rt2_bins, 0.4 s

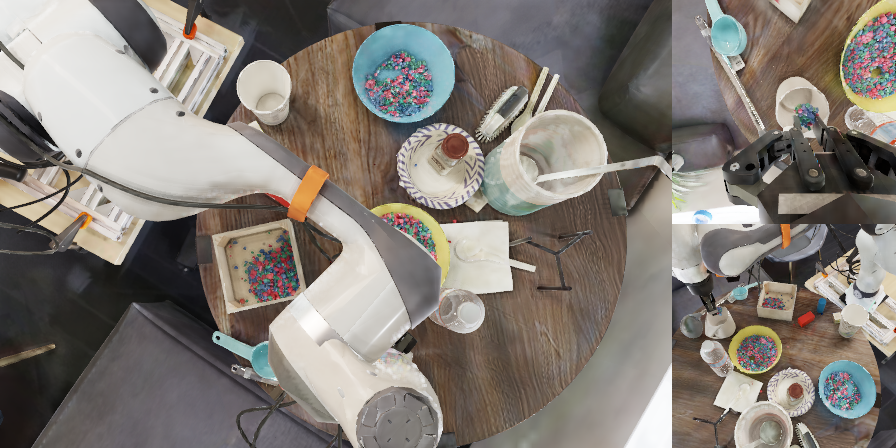R 657 -181 145, 0 0 -100, 26 97 0, 19. Camera 557 -102 919, -5 10 -99, 88 47 0

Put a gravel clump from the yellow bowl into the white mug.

0 127 129 112 128 128 128 254
